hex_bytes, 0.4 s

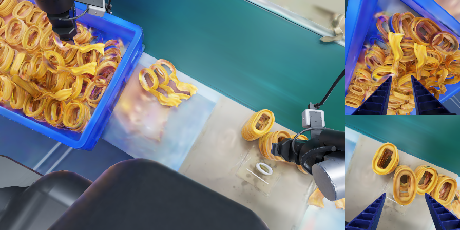R 328 716 92, 4 94 34, 99 0 -10, 79. L -290 663 405, -7 100 -1, 15 0 -99, 40. Camera 870, 0 97 25, 100 0 0

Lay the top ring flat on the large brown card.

7C87F79177B380E8BB3E78008008008008008009BD
